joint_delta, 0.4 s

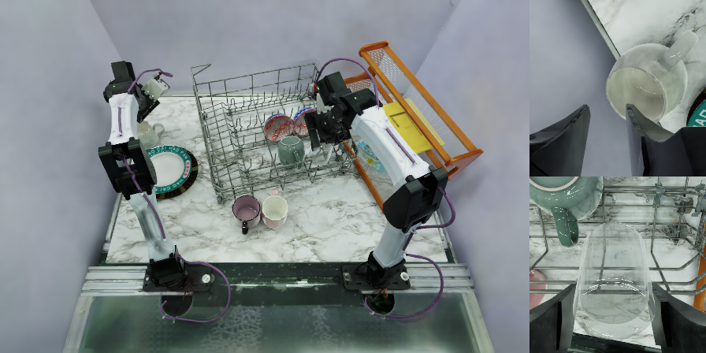R joints 25 104 107 -68 4 7, 361 -146 219, 40 11 -91, 28 -96 1, 63. L joints 16 132 127 -48 1 56, 545 485 152, 57 15 -81, -50 -72 -49, 35. Camera -166 47 948, 49 -1 -87, -1 -100 1

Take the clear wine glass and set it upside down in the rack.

R497487480522507516459 L509513502488478515501
